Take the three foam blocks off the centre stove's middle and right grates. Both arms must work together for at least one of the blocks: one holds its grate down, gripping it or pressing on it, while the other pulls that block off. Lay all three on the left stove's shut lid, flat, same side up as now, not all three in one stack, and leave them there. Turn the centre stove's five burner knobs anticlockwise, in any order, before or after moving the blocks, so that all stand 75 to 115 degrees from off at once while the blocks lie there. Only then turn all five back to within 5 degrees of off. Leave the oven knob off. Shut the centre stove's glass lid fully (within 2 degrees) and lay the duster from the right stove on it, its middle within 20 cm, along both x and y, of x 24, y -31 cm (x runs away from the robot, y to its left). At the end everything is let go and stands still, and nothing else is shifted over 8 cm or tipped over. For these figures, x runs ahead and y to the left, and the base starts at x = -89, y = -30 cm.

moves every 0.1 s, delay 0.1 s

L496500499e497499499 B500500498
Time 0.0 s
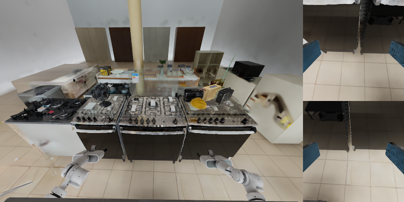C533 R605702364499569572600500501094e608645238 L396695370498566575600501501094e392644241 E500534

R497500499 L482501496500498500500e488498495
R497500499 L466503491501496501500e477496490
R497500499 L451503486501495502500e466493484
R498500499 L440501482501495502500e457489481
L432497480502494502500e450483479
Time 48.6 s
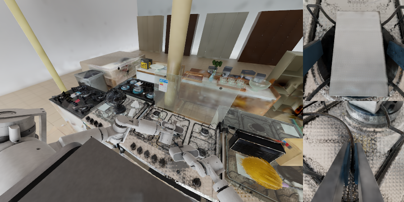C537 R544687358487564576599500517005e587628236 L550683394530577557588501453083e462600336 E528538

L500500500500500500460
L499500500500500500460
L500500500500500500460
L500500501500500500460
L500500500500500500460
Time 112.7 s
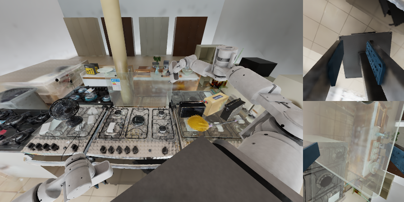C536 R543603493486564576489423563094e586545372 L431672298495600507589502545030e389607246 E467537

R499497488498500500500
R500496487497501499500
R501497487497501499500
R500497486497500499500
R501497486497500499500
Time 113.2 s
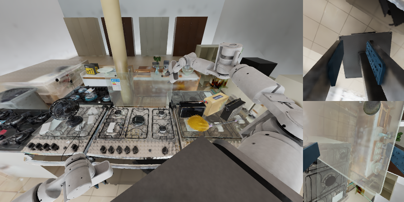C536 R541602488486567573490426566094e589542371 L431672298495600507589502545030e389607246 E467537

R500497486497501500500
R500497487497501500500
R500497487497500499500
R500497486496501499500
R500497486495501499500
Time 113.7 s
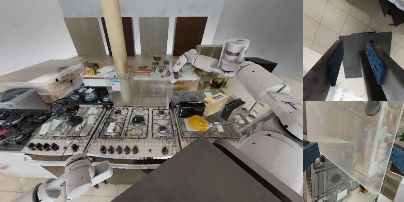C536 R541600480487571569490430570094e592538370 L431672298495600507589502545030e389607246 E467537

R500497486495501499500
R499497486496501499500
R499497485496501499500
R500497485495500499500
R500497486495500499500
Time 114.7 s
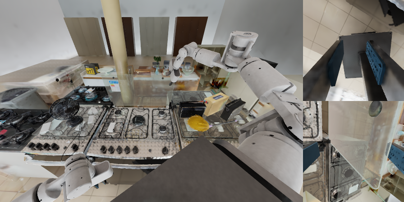C536 R541598467491581558491442581094e592532369 L431672298495600507589502545030e389607246 E467537

R499499485496501499500
R499499485496501499500
R499498485496501500500
R500498485496501500500
R500499491
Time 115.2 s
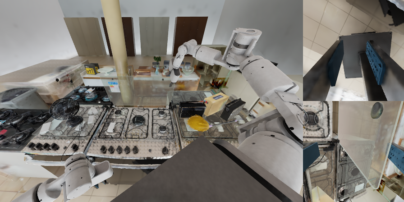C536 R540597459493585552492448585094e592530368 L431672298495600507589502545030e389607246 E467537

R499500492499501499460
R498500488500502500460
R497500485500502500466
R498500486500501500479
R499502488500501500468
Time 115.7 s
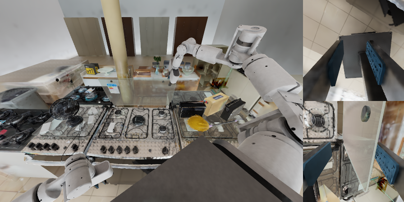C536 R539597453494586551494449586057e594528367 L431672298495600507589502545030e389607246 E467537

R499504488500502500471
R499505487500502499482
R499505488500501499494
R499505488
R500505487500502500500
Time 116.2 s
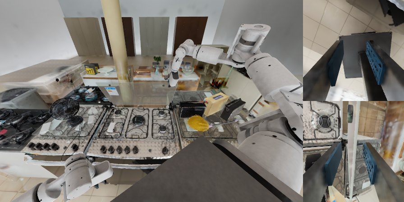C536 R538600446495586550496450586029e596526366 L431672298495600507589502545030e389607246 E467537

R500504487
R500504487500501500500
R499505487500502500500
R499505488
R499505487500501500500
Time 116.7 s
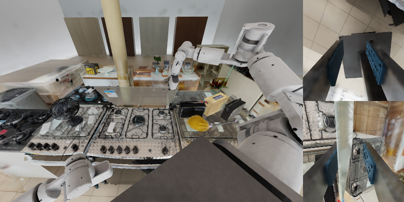C536 R538603439497587550499450587028e598525365 L431672298495600507589502545030e389607246 E467537

R499504488
R500505489500502500508
R500506488500502500508
R500506488
R501505488500501500500
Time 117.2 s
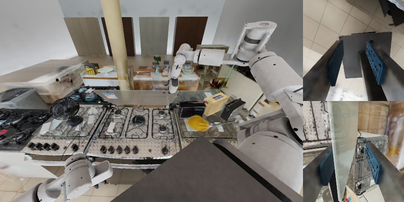C536 R537606432499587550501450587036e599524365 L431672298495600507589502545030e389607246 E467537

R501506488
R500506488501501499500
R500506488
R500504493500501500500
R500504493500501500512
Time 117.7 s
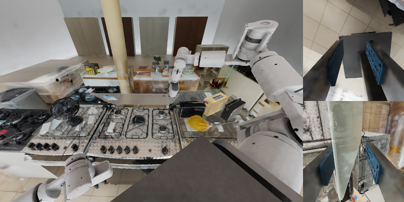C536 R537609426500587550503450587036e599524364 L431672298495600507589502545030e389607246 E467537

R501506490500501500512
R501508488500501500505
R500508489
R500507489500501500500
R501507489
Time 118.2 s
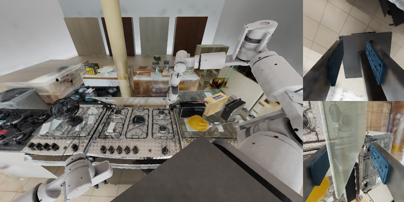C536 R537613420501587550505450587048e599524364 L431672298495600507589502545030e389607246 E467537

R500508489500502500500
R500508490
R500509490
R500509490500501500500
R501509490
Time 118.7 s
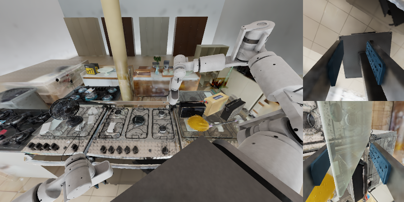C536 R537617414502587550507450587048e598524365 L431672298495600507589502545030e389607246 E467537

R500509490500501500500
R500509490
R500509490501501500500
R500509490
R500509490500501499500
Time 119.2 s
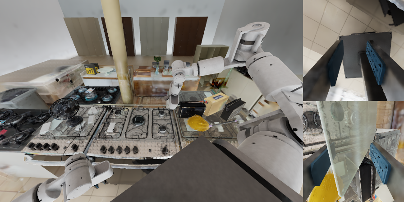C536 R537622408503587550509450586048e596525365 L431672298495600507589502545030e389607246 E467537

R501509490
R500510490500501500500
R500510491
R500510491500501500500
R500510491
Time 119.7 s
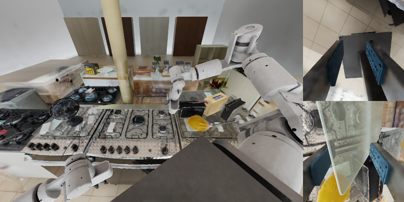C536 R537628403504587549510451586048e594526366 L431672298495600507589502545030e389607246 E467537

R500510491500502500500
R500510491
R500511491
R501511492501501500500
R501511492e487500501
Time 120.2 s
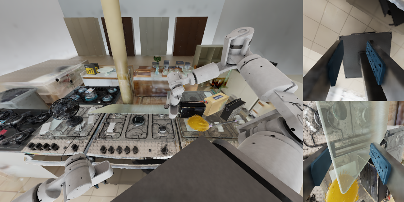C536 R537633398505587549512451586048e590528368 L431672298495600507589502545030e389607246 E467537

R500511492501501499500e485499501
R499510492502501499500
R500511492
R500511492501501500500
R500510493
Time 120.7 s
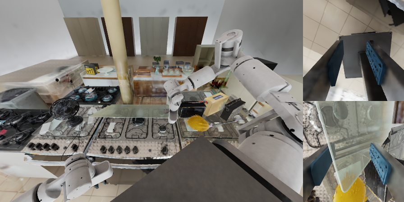C536 R537639394507586551514449585048e584530369 L431672298495600507589502545030e389607246 E467537

R500510493501501500500
R501511493502501500500
R501512493502501499500
R500512493e482504500
R500512494502501500500e482504499
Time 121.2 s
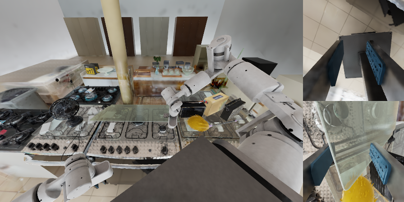C536 R537645389508585552516447583048e578534370 L431672298495600507589502545030e389607246 E467537

R500512494
R500512493502501499500
R500510494
R500510495502501499500
R500512495
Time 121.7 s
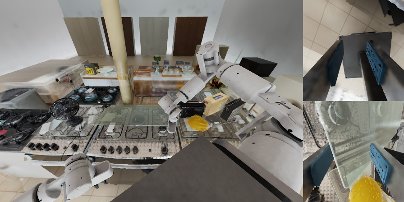C536 R537651386510583555517445582048e569538370 L431672298495600507589502545030e389607246 E467537

R500513494502501500500
R500513494e483510498
R501512495502501499500e482509497
R501512495503501499500
R500512495
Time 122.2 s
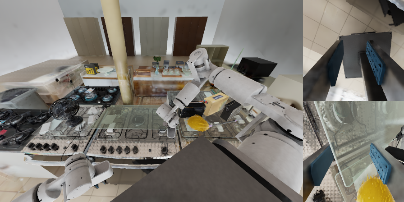C536 R537658383512581557519442579048e562544370 L431672298495600507589502545030e389607246 E467537

R500509496501501500500
R500510497502502500500
R501512496
R500513496502501499500
R500513496503501499500e484514495
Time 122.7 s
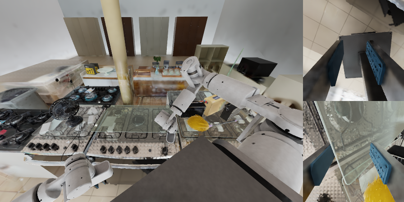C536 R537664380514580559520440577048e557552369 L431672298495600507589502545030e389607246 E467537

R501513496503501499500e485514495
R500512496
R500512496502501500500
R501513497503502500500
R501514497503501499500
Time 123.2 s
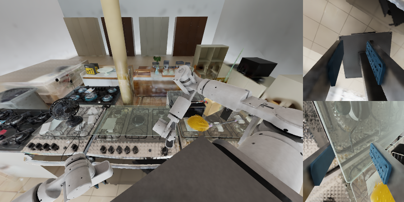C536 R537671378516577562521436574048e551560367 L431672298495600507589502545030e389607246 E467537

R500513497
R500513497502501499500
R500513497503502499500
R501513497503502499500
R500509498
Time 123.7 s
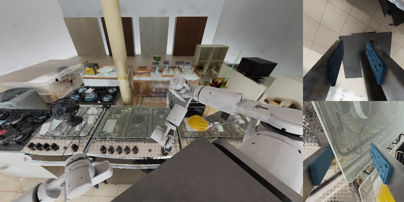C536 R537678377519574565521432570048e546568364 L431672298495600507589502545030e389607246 E467537

R500502493
R500498488
R500497486
R500497486
R499497487
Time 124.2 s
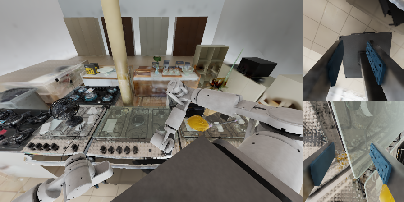C536 R537678373519573566521431569048e544572362 L431672298495600507589502545030e389607246 E467537

R499498492
R500494496500500500514
R500488497500500500514
R500486497500500500507
R500486498
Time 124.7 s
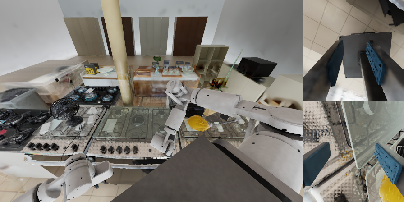C536 R538675369519573566521432570062e542571362 L431672298495600507589502545030e389607246 E467537

R500486498
R499486498
R500486498
R500485498
R500491499e495488499
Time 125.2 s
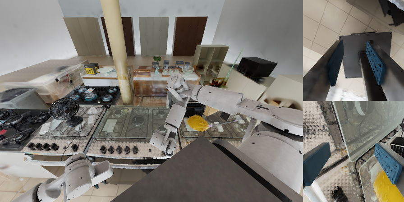C536 R537668367519573566521432570062e541566362 L431672298495600507589502545030e389607246 E467537

R500497500e496493498
hold
hold
hold
R503498506501501500500e502496502
R515491521503505499500e509487506
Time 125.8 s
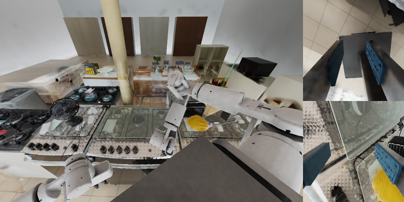C536 R537666368519573566521431570062e542562362 L431672298495600507589502545030e389607246 E467537

R533480540506511499500e518475511
R550469556509517499500e527462514
R566458565511523499500e536452514
R581448566513529501500e546444511
R594440560514534504500e557439506
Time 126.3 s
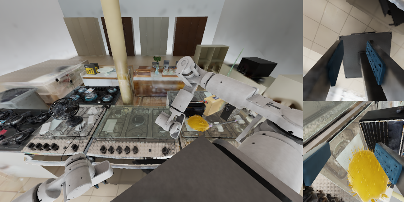C536 R562651392540562567537422550062e555544367 L431672298495600507589502545030e389607246 E467537

R603438547514538509500e567436498
R607442531515541514500e575438488
R606450513515543519500e582444478
R599464497515544524500e587453468
R587481485516543528500e589466461
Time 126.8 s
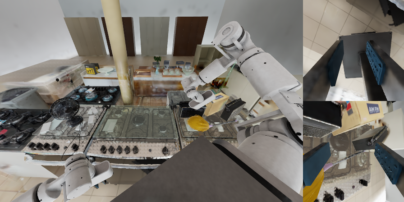C536 R617622409567562541571430488062e592515361 L431672298495600507589502545030e389607246 E467537

R572497477516542531500e587481455
R555511475515539534500e583494452
R538523477514536534500e576508452
R522530482513534533500e567520457
R509533488512530531500e557527462
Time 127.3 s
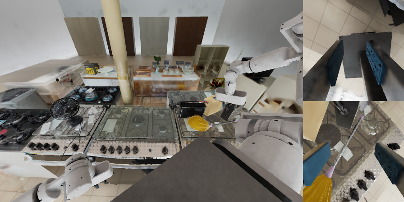C536 R648625397544588518562485423062e633509338 L431672298495600507589502545030e389608246 E467537

R500532493511526528500e547531467
R495529497509521524500e537531474
R492525500506516519500e527528481
R492519502504512514500e518523488
R495511501503507508500e510513493
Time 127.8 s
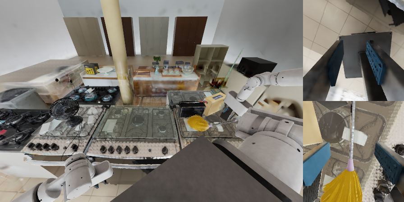C536 R647640395512597523525519405062e653523323 L431672298495600507589502545030e389608246 E467537

R498504500501503503500e504505497
hold
hold
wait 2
R496503500500499501500e499500501
R488511498499497504500e497500506
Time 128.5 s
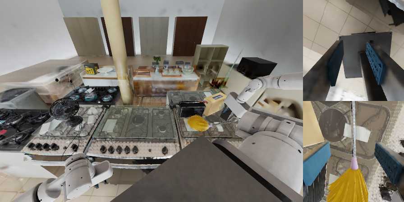C536 R647642395508597524520522405062e655526322 L431672298495600507589502545030e389608246 E467537

R481521496499496506500e494500512
R479529494499497507500e492501517
R484531494500499507500e491503518
R493531495500501506500e492505518
R502528496501502503500e492506516
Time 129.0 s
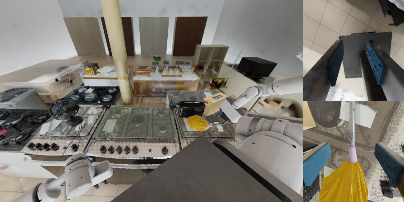C536 R638654394495597524522525406062e652527328 L431672298495600507589502545030e389607246 E467537

R508522496501503501500e494505512
R508513497501502500500e496503507
R504505498e499501503
hold
hold
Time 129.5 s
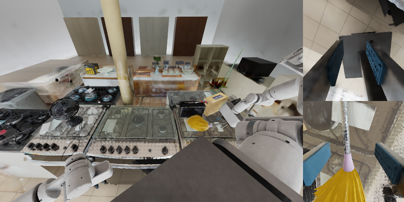C536 R640661393494596527519527406062e650529333 L431672298495600507589502545030e389607246 E467537

hold
hold
R500505504500499499482
R501510507500498499482
R502512507500498500490
R502512507500498500500
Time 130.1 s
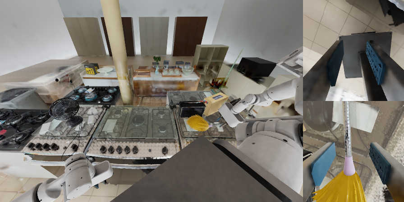C536 R640664395495596527520527406047e650531335 L431672298495600507589502545030e389607246 E467537

R502512508499497500500
R502512507499497500500e503518501
R502508504
R501509502500500500488
R499512502500500500488
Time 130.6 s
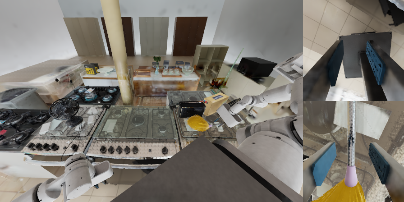C536 R641669399493596526524527407043e651539336 L431672298495600507589502545030e389607246 E467537

R500514501500500500494
R500513502
R501507500499500500464
R501502499499500500464
R500500500500500500475
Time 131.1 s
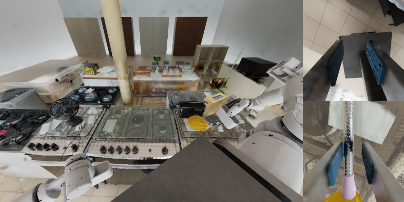C536 R641674400494596526525527407019e650542338 L431672298495600507589502545030e389607246 E467537

R500500500500500500488
R500500500500500500488
R500500500500500500489
R500494500
R500488500
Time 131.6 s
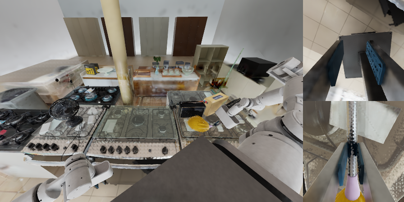C536 R641674400493596526524527407012e650542338 L431672298495600507589502545030e389607246 E467537

R499485502
R499485502
R499485501
R499485501
R500485502
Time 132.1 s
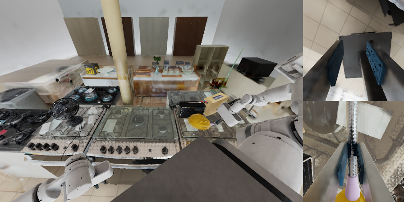C536 R641667400493596526524527407012e651538335 L431672298495600507589502545030e389607246 E467537

R500485501
R499491501
R499497501
hold
hold
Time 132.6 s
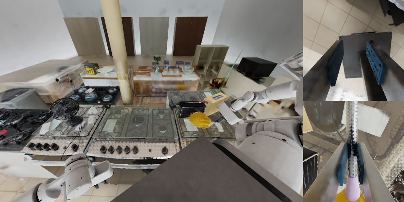C536 R641663400493596526525527407012e651535334 L431672298495600507589502545030e389607246 E467537

hold
R496499501e498499502
R487497501499500501490e496498504
R474495501497500503490e494498507
R461493501495501504490e491497511
R451491500494501505490e487497514
R443489497493500505490e485496516
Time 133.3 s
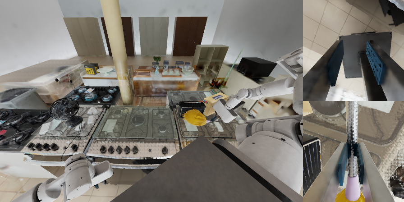C536 R627660401488597521521523405012e648534338 L431672298495600507589502545030e389607246 E467537

R437487493491500504490e482497518
R434486489490499503490e479498520
R433486484490499502490e477499521
R434485480490499501490e475500522
R436485477490499499490e473502522
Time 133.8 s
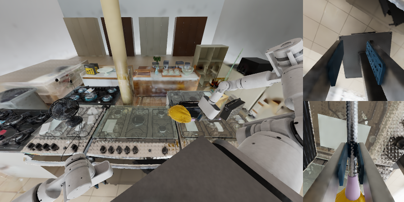C536 R593653396481598504519508402012e638533348 L431672298495600507589502545030e389607246 E467537

R440485476490499497490e472505522
R445486475491499496490e471506521
R451486474493500495490e472507519
R456487475495500495490e473507517
R462488478496500495490e474508515
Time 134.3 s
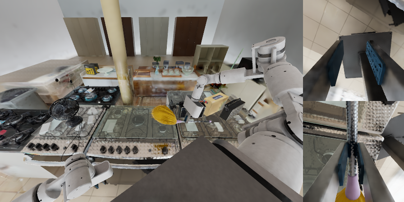C536 R563645383487598488517491402012e624535359 L431672298495600507589502545030e389607246 E467537

R468489481497500496490e476508513
R473490484498501496490e480508511
R479492487499501497490e483507508
R485495490499500498490e488505506
R492497494e492503504
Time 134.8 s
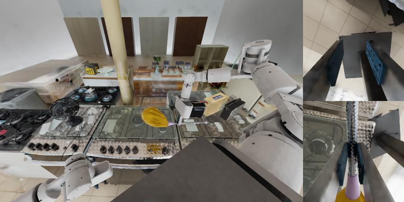C536 R548639375493598484515485402012e614539365 L431672298495600507589502545030e389607246 E467537

R497499498e497501501
hold
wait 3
R497502504501500499490e494500502
R488509515503501498490e482501506
R475518529506501498490e466503511
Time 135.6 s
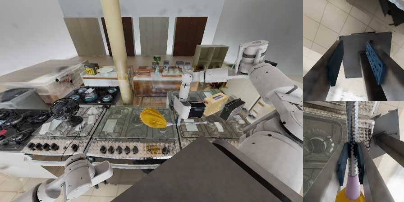C536 R546640375495599484514485402012e609540366 L431672298495600507590502545030e389607246 E467537

R463526539510499498490e451506513
R453531544512498498490e440510511
R444533544513497499490e432515508
R436534541514496500490e429519502
R432531534514495501490e430522496
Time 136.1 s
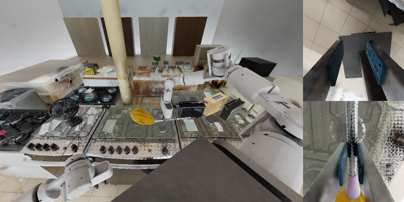C536 R522654398498600504516505401012e582544372 L431672298494600507589502545030e389607246 E467537

R433527524513495502490e436522491
R439521516511495502490e446520488
R451515509509495502490e459516488
R470508503505496502490e477509492
R488503500e492503497
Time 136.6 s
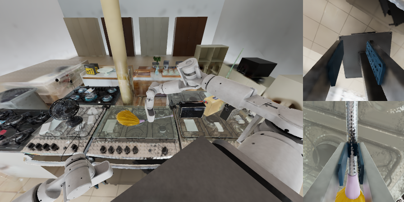C535 R493665409494597524523525406012e554554368 L431672298494600507589502545030e389607246 E467537

R498501500
hold
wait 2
R500506500
R501512500
R501514500
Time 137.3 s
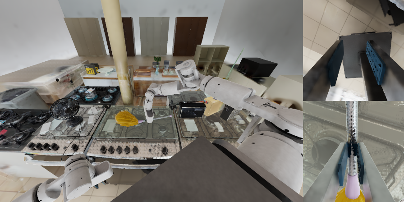C535 R491667409493597525523526406012e552556368 L431672298494600507589502545030e389607246 E467537

R500514500501501500490
R500514500
R500510500
R500504500500500500523
R500501500500500500523
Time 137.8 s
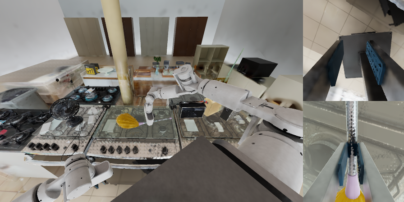C535 R492673409493596526522526406015e551560367 L431672298494600507589502545030e389607246 E467537

R500500500500500500517
hold
hold
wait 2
R501494498500500500510
R501489497500500500510
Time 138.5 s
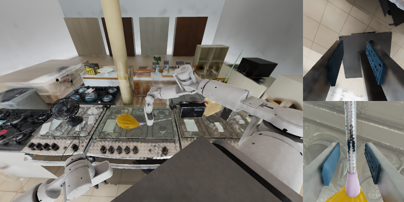C535 R492673409493596525523526406037e551560367 L431672298494600507589502545030e389607246 E467537

R501486497
R501489498
R501489498500500500536
R502487497500500500536
R501485497500500500526
